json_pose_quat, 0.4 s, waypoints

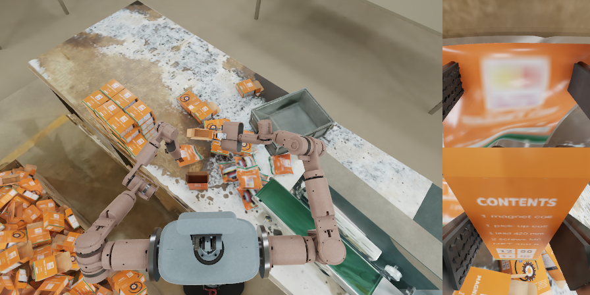R 614 -5 212, 41 79 -46, 82 -9 56, 46. L 589 182 37, 5 -17 -98, 96 26 0, 82. Camera -104 -18 1376, 48 -3 -88, -3 -100 2
{"right": {"position": [0.614, -0.005, 0.212], "rotation": [0.104, -0.536, -0.666, -0.508], "gripper": 0.046}, "left": {"position": [0.589, 0.182, 0.037], "rotation": [0.071, 0.605, 0.791, -0.054], "gripper": 0.082}}

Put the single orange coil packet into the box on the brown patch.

{"right": {"position": [0.613, -0.006, 0.211], "rotation": [0.105, -0.536, -0.667, -0.507], "gripper": 0.045}, "left": {"position": [0.588, 0.182, 0.036], "rotation": [0.070, 0.608, 0.789, -0.054], "gripper": 0.073}}
